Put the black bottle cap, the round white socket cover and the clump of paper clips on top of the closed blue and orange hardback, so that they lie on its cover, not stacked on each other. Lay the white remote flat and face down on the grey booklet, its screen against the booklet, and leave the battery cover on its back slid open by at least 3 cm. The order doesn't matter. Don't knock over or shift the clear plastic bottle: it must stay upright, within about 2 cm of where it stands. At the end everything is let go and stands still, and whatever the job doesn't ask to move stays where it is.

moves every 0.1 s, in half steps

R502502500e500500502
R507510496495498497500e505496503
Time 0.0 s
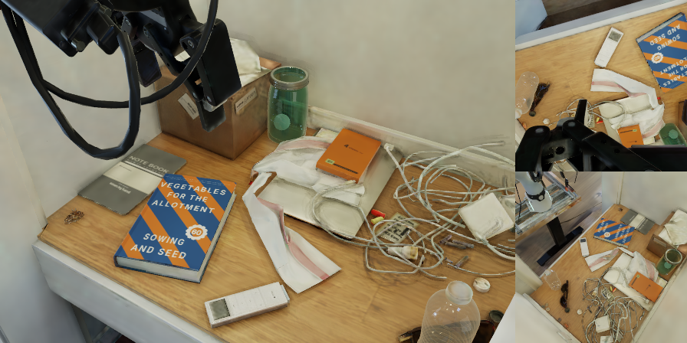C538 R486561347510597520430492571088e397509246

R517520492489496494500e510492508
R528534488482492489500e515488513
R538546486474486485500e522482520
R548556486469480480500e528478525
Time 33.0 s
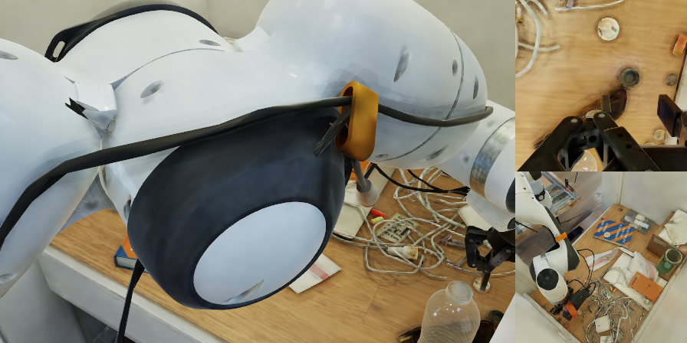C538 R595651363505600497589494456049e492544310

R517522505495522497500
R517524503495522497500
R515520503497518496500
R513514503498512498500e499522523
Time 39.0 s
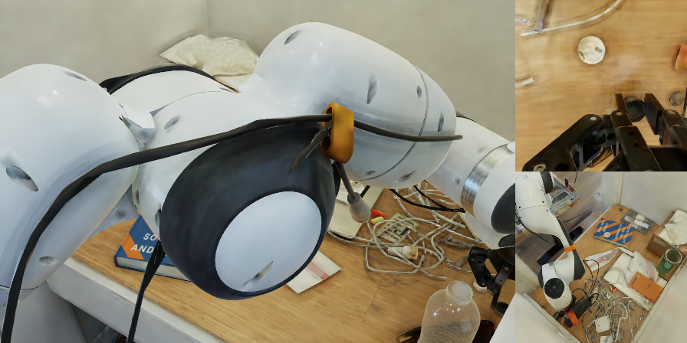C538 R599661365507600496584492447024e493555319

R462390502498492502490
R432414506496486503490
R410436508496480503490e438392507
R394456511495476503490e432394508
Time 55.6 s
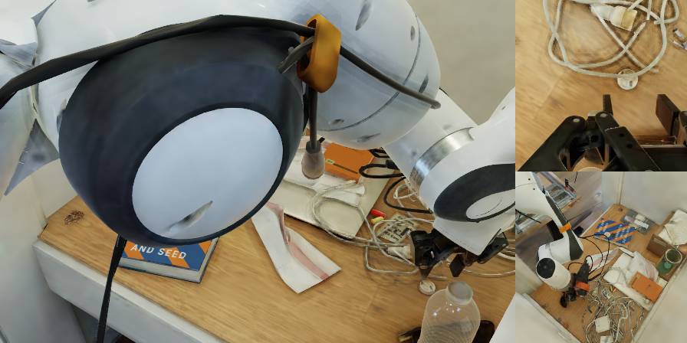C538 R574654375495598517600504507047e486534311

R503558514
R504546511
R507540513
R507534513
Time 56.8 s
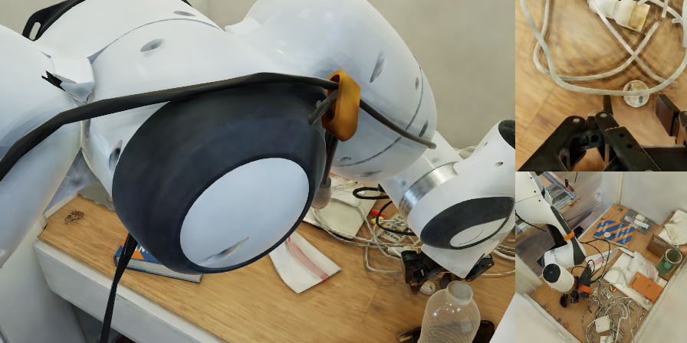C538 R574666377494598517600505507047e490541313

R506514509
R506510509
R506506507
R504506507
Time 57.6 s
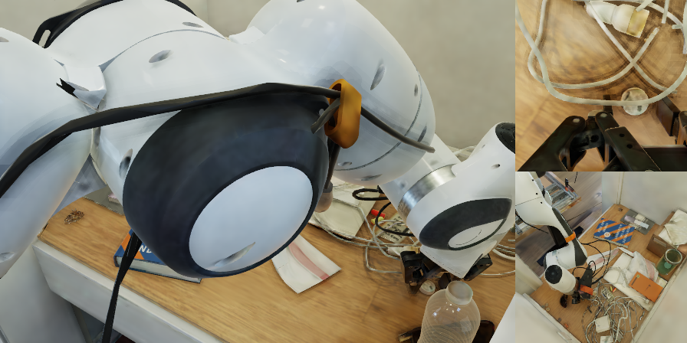C538 R574668378494598517600504507047e490543314

R501500496
hold
hold
hold
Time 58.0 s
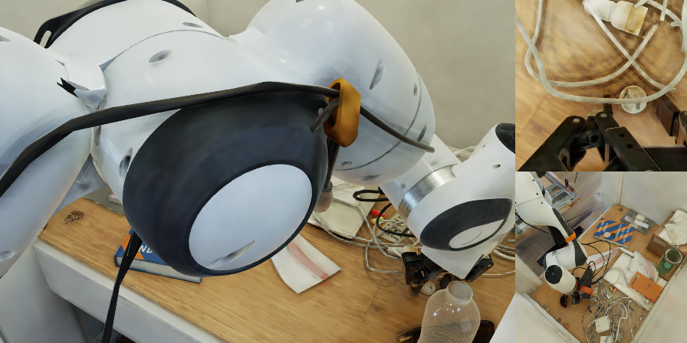C538 R575668378495598517600504507047e490543314

hold
hold
R498498500500502500460
R498498500500502500460
R498498500500502500460
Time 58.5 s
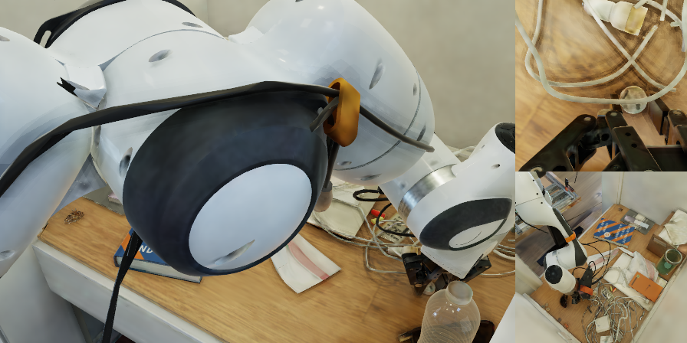C538 R574668378495598517600504507028e490543314

R498498498500500500468
R498498498500500500477
R498498498500500500477
R498498498500500500477
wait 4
R492484491
R484470483
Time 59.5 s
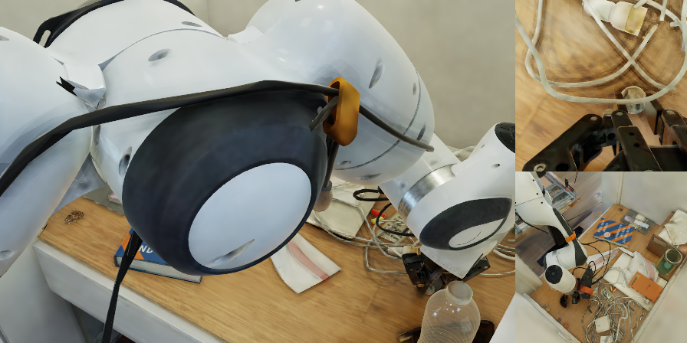C538 R574668377495598517600504507024e490542314

R479444476
R474422473
R468406474
R462400475
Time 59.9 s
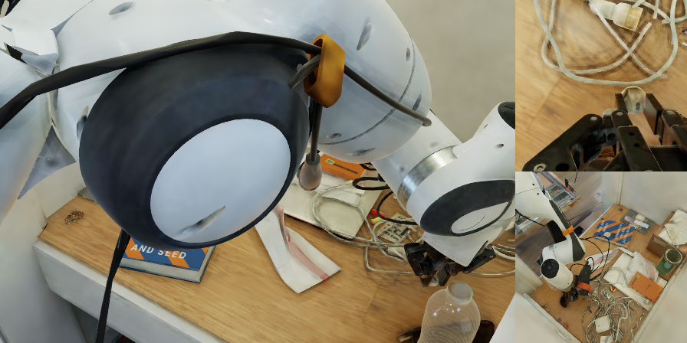C538 R573658375497599517600502507024e486535312

R438420486499496504490
R416440499499494506490
R398464513499492506490
R389480525499490504490
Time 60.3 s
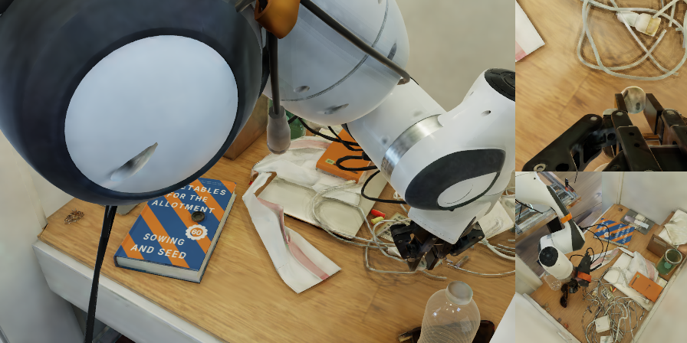C538 R564649376495599516600503509024e480526310

R390488531498490502490
R397490533500490500490
R401492535500488500490
R405490534500486500490
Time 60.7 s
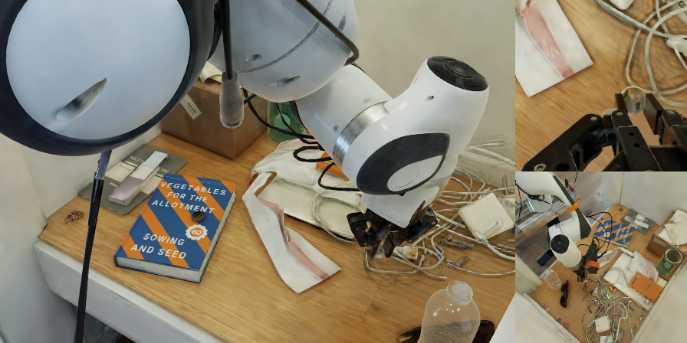C538 R551649381494599515599504514024e475521311

R409490535500484500490
R412490536502482498490
R412490536502482498490
R414492538500480498490
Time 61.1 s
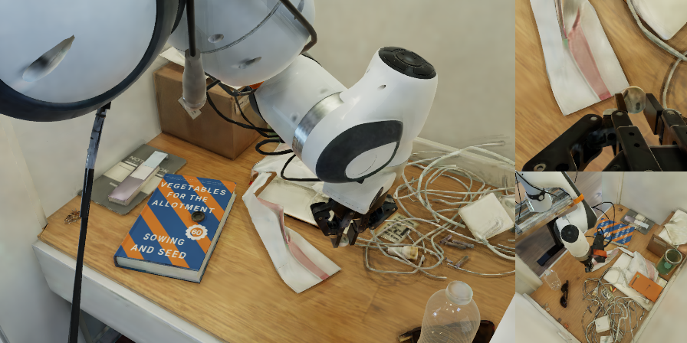C538 R536649388491599515597505523024e470518313

R414492538500478498490
R416490540499478496490
R416490540501478496490
R416490540501478496490
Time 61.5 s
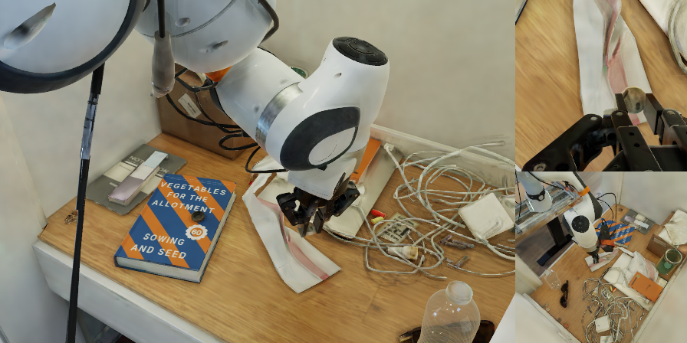C538 R523649395490599513594505533024e465516314

R416492540502480498490
R419492541500480498490
R419492541500478498490
R419492543502478498490
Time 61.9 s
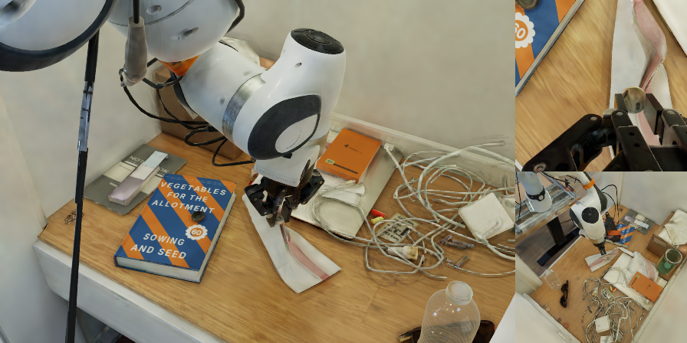C538 R510649401489599512591505542024e462515316

R419490543502480498490
R419490543502480498490
R419490543502480498490
R419490545502480498490
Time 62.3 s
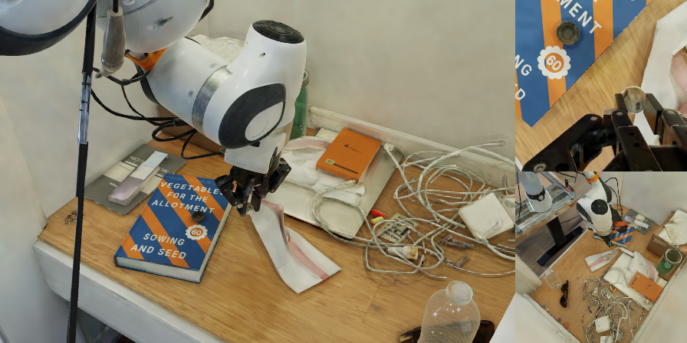C538 R498649407487599511586506550024e459514318

R421492545502480498490
R421492545502480498490
R421492545502480498490
R422494547502480498490
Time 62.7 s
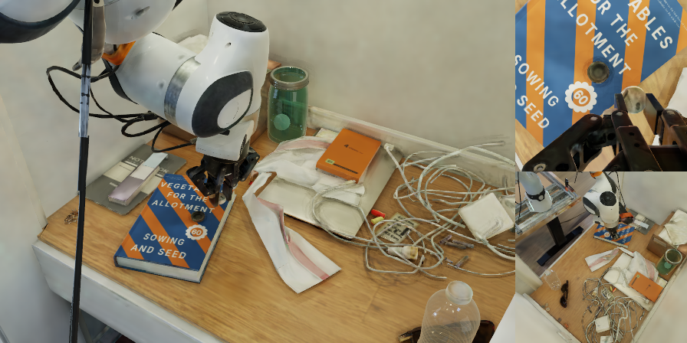C538 R484649414486599510580505559024e456514321

R420494549502480498490
R421496551502480500490
R423502553502478500490
R429506551502480500490
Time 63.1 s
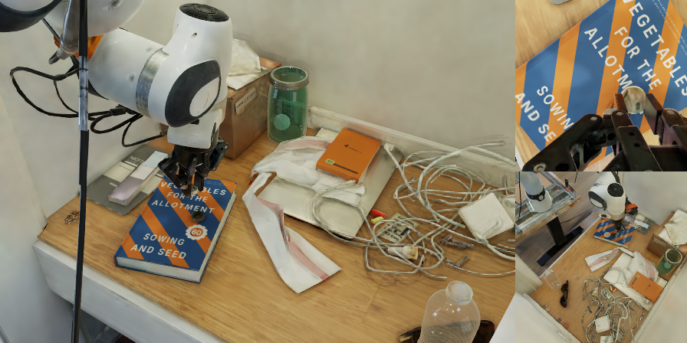C538 R471648419486599509574505567024e453514323

R450508545502484500490
R471524537502490502490
R488536531502492502490
R496542529502494502490
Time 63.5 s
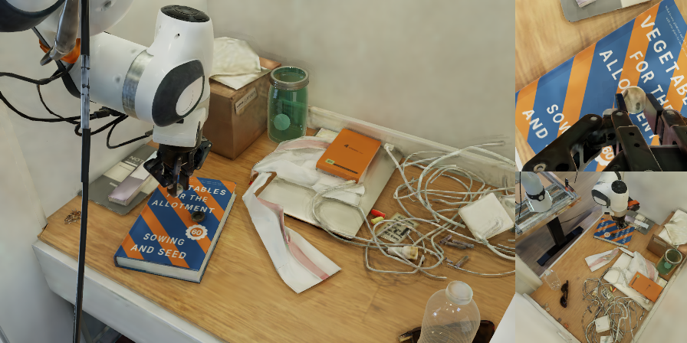C538 R465650421485599508570505571024e451515325

R498536529504494501490
R500532529504494501490
R502526528
R501524526
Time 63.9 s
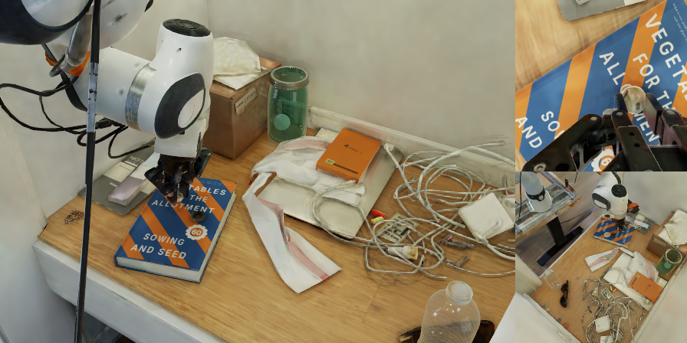C538 R465655422485599508570505571024e453518327

R503518526
R503518526
R503518526
R503522524
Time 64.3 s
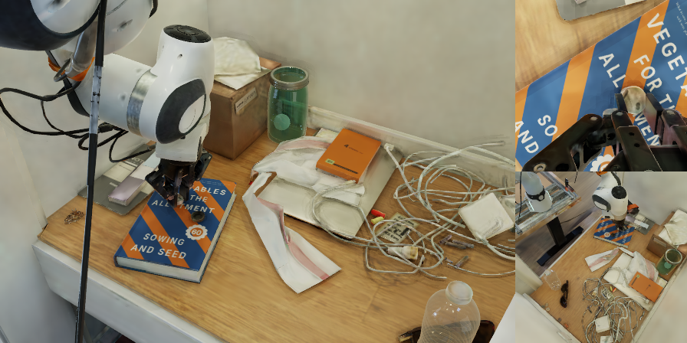C538 R464658422485599508570505572024e454519328

R505518524
R505514524
R505508524
R507506523
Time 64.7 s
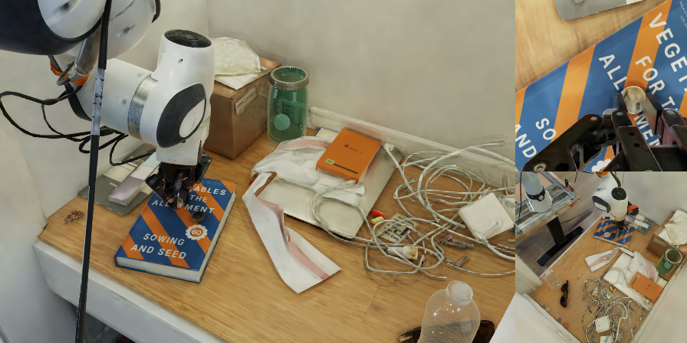C538 R464659422484598508570505572024e455520329

R507504523
R504504520
R501506514
R500504508
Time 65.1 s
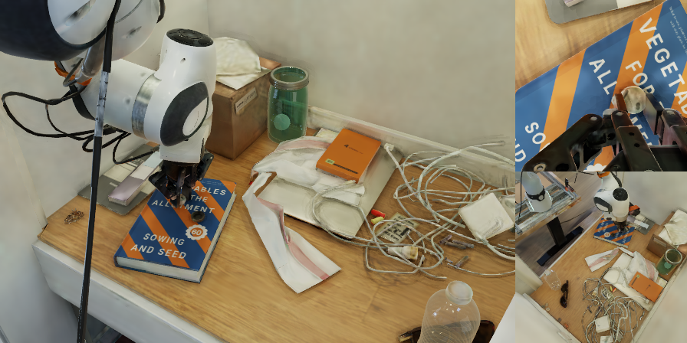C538 R465659425485598509569504572024e455521330

hold
hold
hold
R499496496
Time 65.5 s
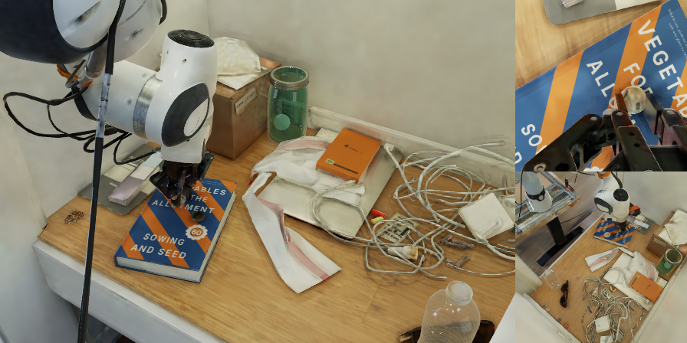C538 R465660425485598509568504573024e456522331

R497496496
R497496496
R499498496
R499498496
R499498496
R499498496
R499496496500502500523
R499496496500502500523
R499496496500502500523
